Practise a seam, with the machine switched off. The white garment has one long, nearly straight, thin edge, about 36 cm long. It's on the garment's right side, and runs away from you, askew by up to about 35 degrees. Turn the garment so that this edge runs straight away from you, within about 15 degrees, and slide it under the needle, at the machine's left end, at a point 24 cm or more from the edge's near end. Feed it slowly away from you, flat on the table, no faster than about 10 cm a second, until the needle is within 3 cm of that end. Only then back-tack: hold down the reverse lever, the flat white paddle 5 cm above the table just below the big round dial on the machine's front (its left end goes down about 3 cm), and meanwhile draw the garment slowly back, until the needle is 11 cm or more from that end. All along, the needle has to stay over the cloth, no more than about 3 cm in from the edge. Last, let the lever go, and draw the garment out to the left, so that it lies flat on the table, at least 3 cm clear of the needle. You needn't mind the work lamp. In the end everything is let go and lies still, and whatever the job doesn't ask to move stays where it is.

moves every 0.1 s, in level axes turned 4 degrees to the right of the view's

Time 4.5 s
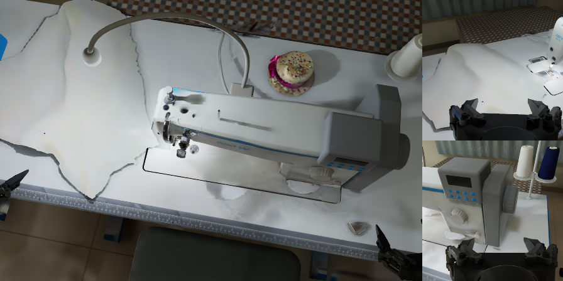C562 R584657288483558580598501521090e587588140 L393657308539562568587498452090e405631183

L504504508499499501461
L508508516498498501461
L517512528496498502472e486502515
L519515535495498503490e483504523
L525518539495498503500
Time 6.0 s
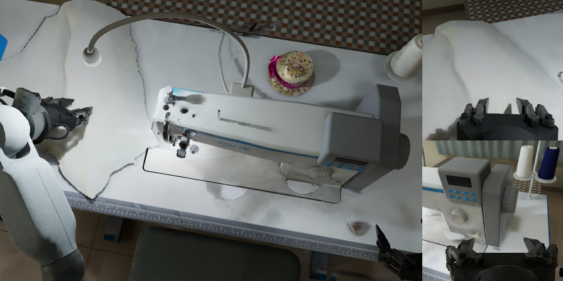C562 R584657288483558580598501521090e587588140 L414686352519581556595500467051e442653237

L506513509e194307494
L506509506e188306492
L503505502e186307489
L502502501e186307489
Le186307489
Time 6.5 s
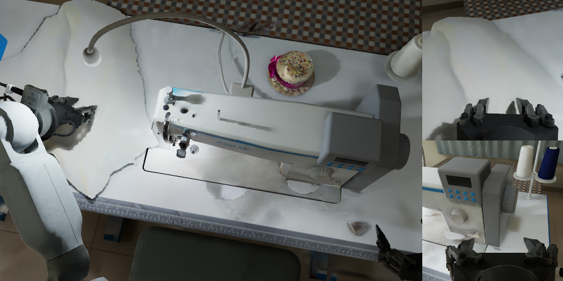C562 R584657288483558580598501521090e587588140 L416689354519581555595500468051e444653239

Le186307489
Le186307489
Le186307489
L502502499
L503504499
L503505498
L503506497
L502505497500501500500e495501494
L501505498e493501494
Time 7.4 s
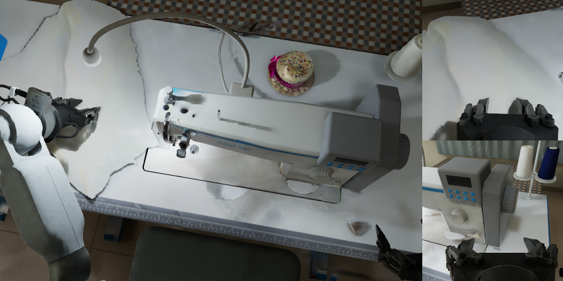C562 R584657288483558580598501521090e587588140 L417691353520581555595499468051e444653238

L498506498
L500507499
L500505499
L501505498
L500506498
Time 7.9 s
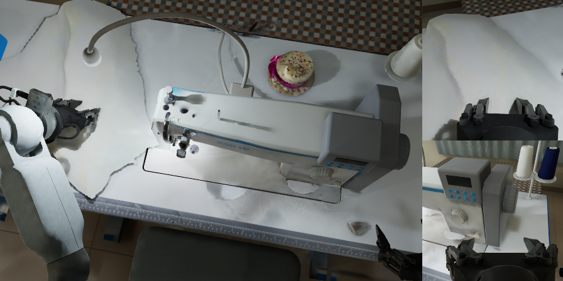C562 R584657288483558580598501521090e587588140 L417693353519581555595500467051e443653237

L500507498e493500495
L500506498e492500495
L500500500500500500500
hold
hold
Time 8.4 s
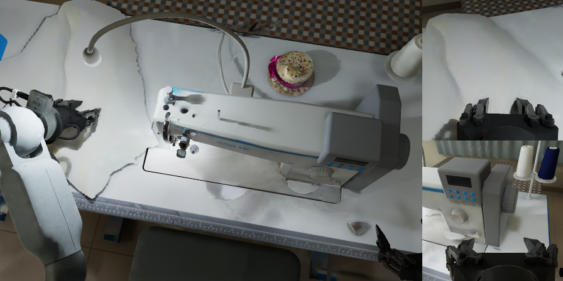C562 R584657288483558580598501521090e587588140 L417693354519581556595500467051e442653236

hold
L500501500500500500460
L500501500500500500460
L499501499500500500461
L499501499500500500479
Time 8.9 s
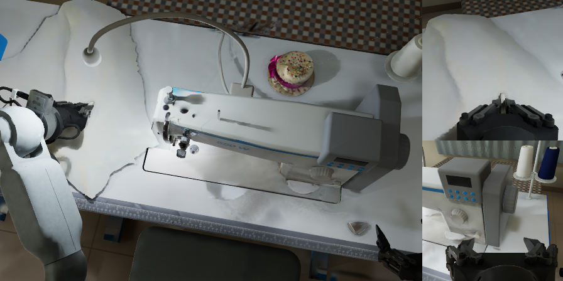C562 R584657288483558580598501521090e587588140 L417693354520581556595499467010e442653236

L499501499500500500491
L500501499500500500491
L500501500500500500491
L500500500
hold
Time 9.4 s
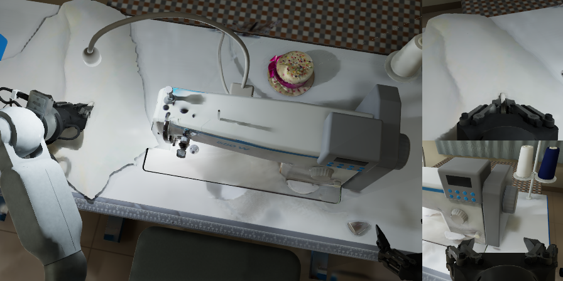C562 R584657288483558580598501521090e587588140 L417694353520581556595499467010e442653235

hold
hold
R494503501500500500460 L500499493
R488506502500500500460 L500498486500501500491
R476510505500500500460 L500498475500505501491
R469514507501500500460 L500498468500509501491e478500468
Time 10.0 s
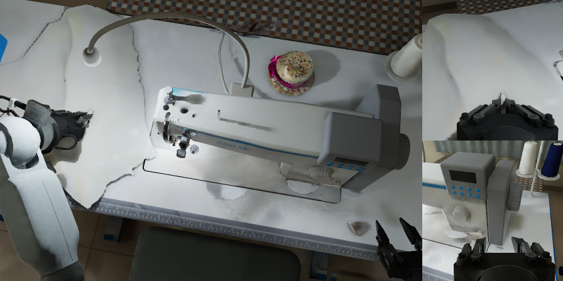C562 R580660289485558580598499519048e587590140 L418693348521581555593499464010e441654231

R460517510501500502460 L498499459500510501491e470497459
R456520511501500502466 L498500453499512501491
R454521514501499501482 L501500451499513501491
R455522515e506534520 L500499453500512501491e472487453
R457522518501500502500e503539523 L506499453500512501491e469483451
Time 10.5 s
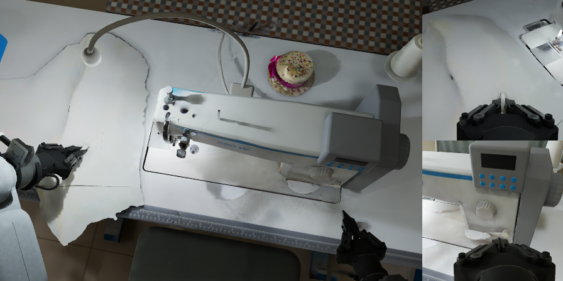C562 R559672295485557581598499518000e588605148 L418693323533581549583500444010e427649207

R458523520 L509501451499513502491
R464522521 L517500459499512501491
R469519523 L519499466499510501491e482481465
R478515521501501501500 L523499476500506500491e482481468
R483512520e475529513 L523501480
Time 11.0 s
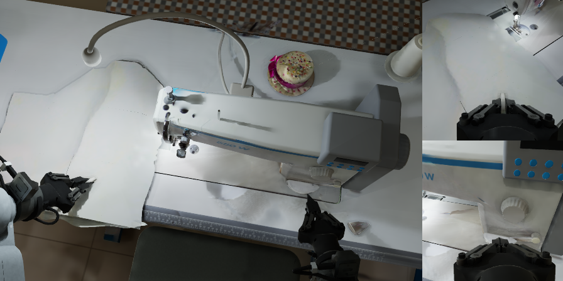C562 R545682304485557581598500518000e584621157 L425693306539582543573501432010e420642190

R489510516e474523509 L524500488
R492507514 L522499493e493490487
R495505510 L518498496e487490490
R496503507 L516499495
R498502503e483506499 L513499498
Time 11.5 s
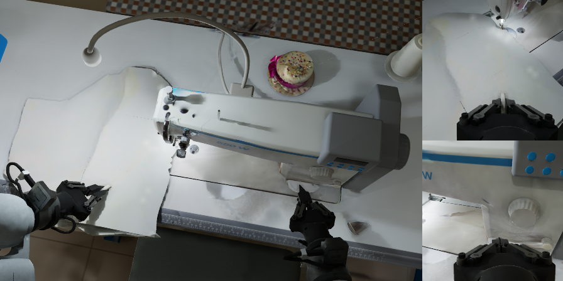C562 R541685310485556581598500518000e577629161 L435693302539582542573500431010e419638184

Re482504496 L510500499
L506500500
R501501500 L504499500e494497499
R501501499 L502499500e494497499
hold
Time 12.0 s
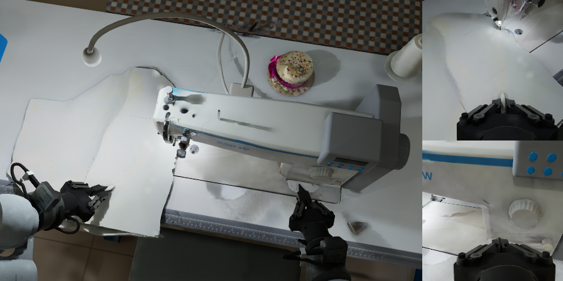C562 R541685310485556581598501518000e573630160 L436693302539582542573500431010e418637184

hold
hold
hold
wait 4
L500500504
L500500508500499499491
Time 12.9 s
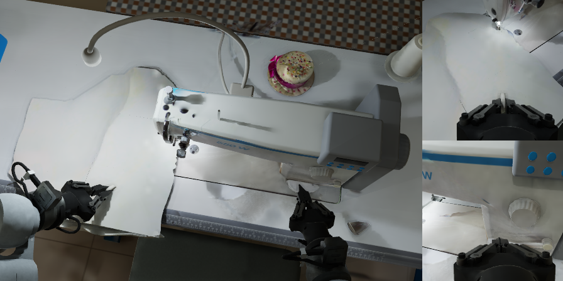C562 R541685310485556581598501518000e573630160 L437693303540582542573500431010e418638185

L501500514
Re492502498 L501500516
Re491502498 L501500518
L501501518
L502501518
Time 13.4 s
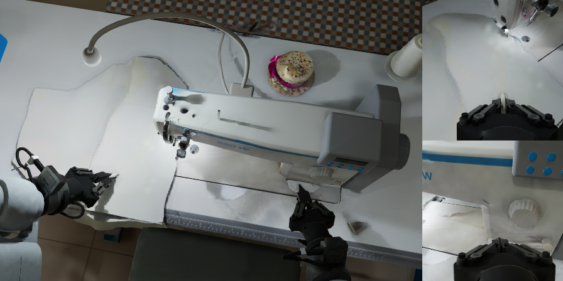C562 R541685310485556581598501518000e571630160 L438693311540581542573500432010e416641192

L502500518
L501500519
L501500519
L501500518
L501500518
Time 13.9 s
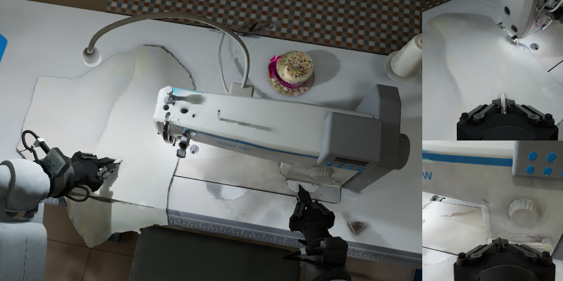C562 R541685310485556581598501518000e571630160 L439693319540581542573499432010e414644200

Re494501499 L501500518
Re494501499 L501500519e505507519
L501500519e506508520
L502500519
L503500518
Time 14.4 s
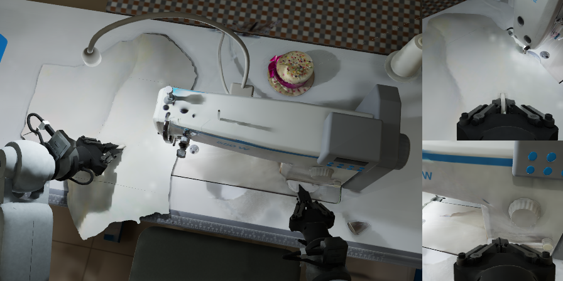C562 R541685310485556581598501518000e569631160 L439693327540581542573500432010e415647209

L502501518
L502500518
L502500518
L502500518
L502500518e508505519
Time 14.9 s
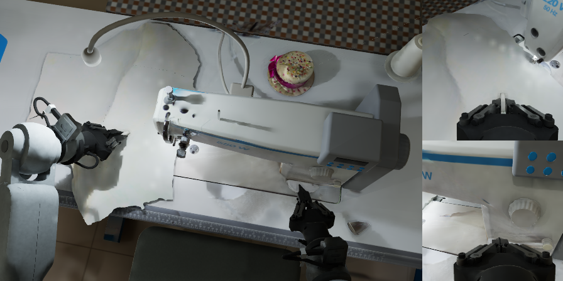C562 R541685310485556581598501518000e569631159 L441693337540582542573500432010e415648219

L501500518e509505519
L503499519
L502500519
L502501518
L501500518
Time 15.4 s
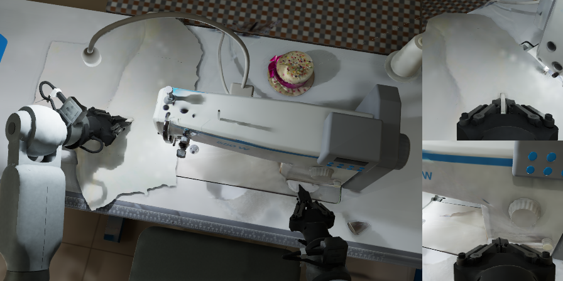C562 R541685310485556581598501518000e569631159 L442693345540581542573499432010e418650228

L501500519
L501500519
L501500519
L500500519
L500500519e509501519
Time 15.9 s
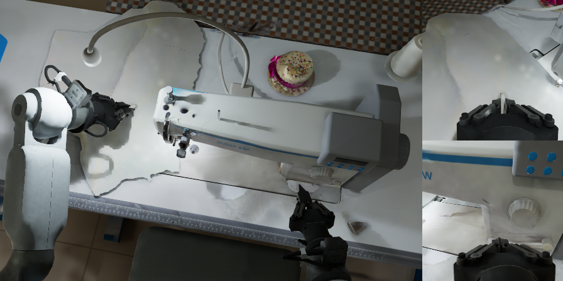C562 R541685310485556581598501518000e569631159 L443693353540581542573499432010e418650236

L500500518e509500518
L502500518
L501500519
L501500519
L500500519
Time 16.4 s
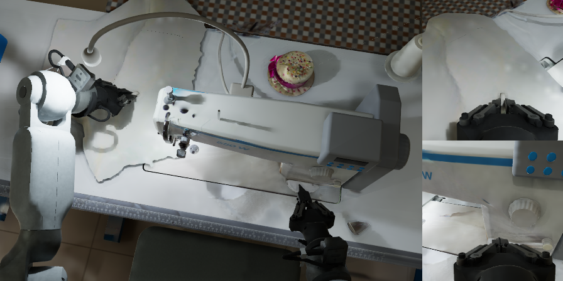C562 R541685310485556581598501518000e569631159 L444693362540581542573499432010e421649244

L500500518
L500500516
L500500515
R500505503500501499500 L500500511
R499509506 L500500508
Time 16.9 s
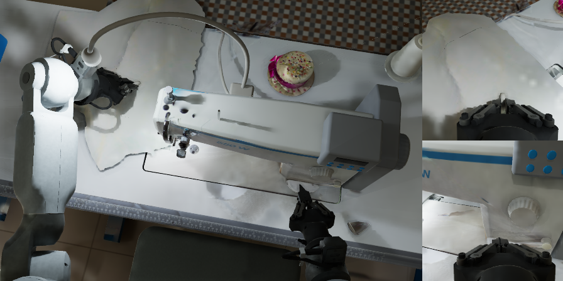C562 R541687311486557581599500517000e569631160 L444693369540581542573499432010e422647251

R498513505 L500500504
R499515503 L500500503
R499518500 Le507501502
R499518500 Le507501502
R499518499
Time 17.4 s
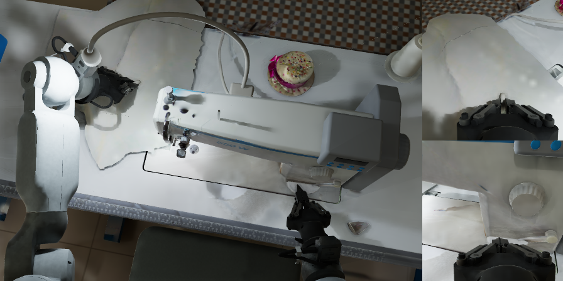C562 R541693312486556582599500517000e568633161 L444693370540582542573500432010e423648252

R498516499e492503501
R498512499e491502500
R500510499
R501506500
R501505499
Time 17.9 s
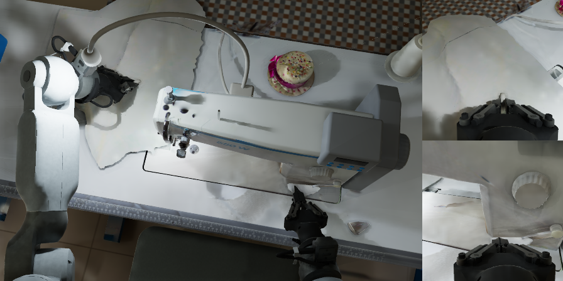C562 R540696312486556582599500517000e566633162 L444693370540581542573500432010e423647252

R501505498
R501505498
R501505498
R501505498
R501505499
R501505499
R501505498 L500500496
R501505498 L499500492
R501505498 L499500486
R501505498 L499500482
R502505498 L499500481
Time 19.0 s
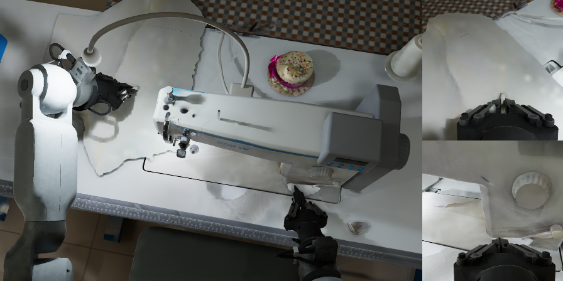C562 R540697312486556582599500517000e566633162 L443693365540581542573500432010e423649247

R502505498 L500500482
R501505498 L500500482
R501505498 L500500481
R502505498 L500500481
R501505498 L500500481
